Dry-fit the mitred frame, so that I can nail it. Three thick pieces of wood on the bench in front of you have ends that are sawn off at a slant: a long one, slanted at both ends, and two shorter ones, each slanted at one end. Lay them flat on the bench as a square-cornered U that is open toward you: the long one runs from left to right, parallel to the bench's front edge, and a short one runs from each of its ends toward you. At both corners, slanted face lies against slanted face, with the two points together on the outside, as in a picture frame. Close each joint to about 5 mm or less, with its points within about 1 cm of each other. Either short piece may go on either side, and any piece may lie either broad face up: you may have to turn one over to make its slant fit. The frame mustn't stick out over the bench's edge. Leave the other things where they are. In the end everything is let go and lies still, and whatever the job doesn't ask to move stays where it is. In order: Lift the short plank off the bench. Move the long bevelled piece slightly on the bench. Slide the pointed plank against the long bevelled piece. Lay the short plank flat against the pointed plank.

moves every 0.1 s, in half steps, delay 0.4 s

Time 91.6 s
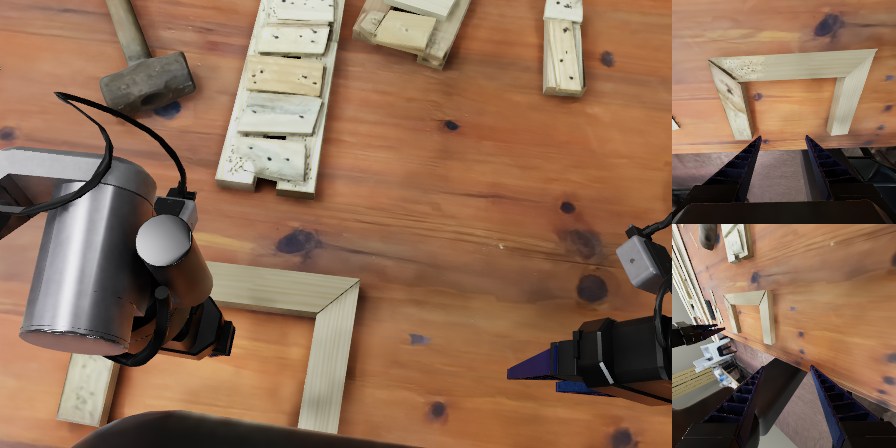C571 R544672271441581507580559489068e608586216 L458684281500600499599500483068e394605283

hold
hold
hold
hold
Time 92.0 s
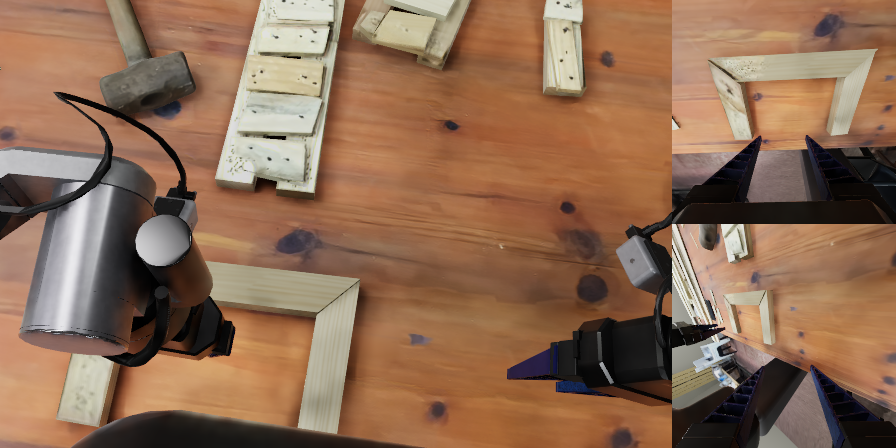C571 R544672271441581507580559489068e608586216 L458684281500600499599500483068e394605283

hold
hold
hold
hold
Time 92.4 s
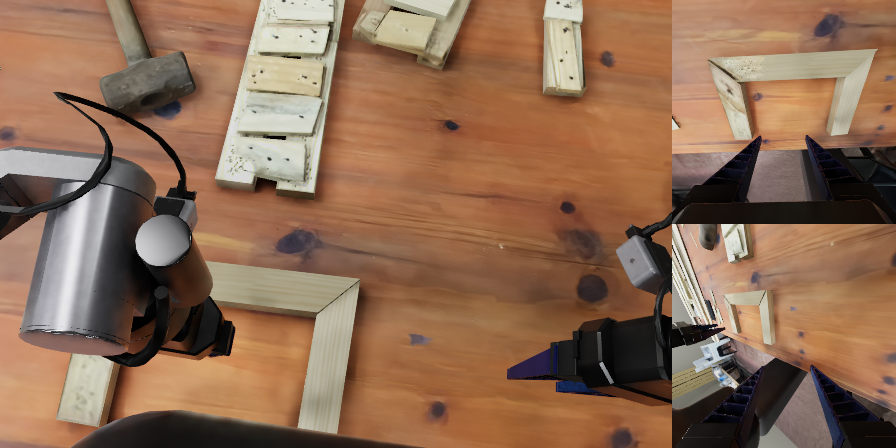C571 R544672271441581507580559489068e608586216 L458684281500600499599500483068e394605283

done
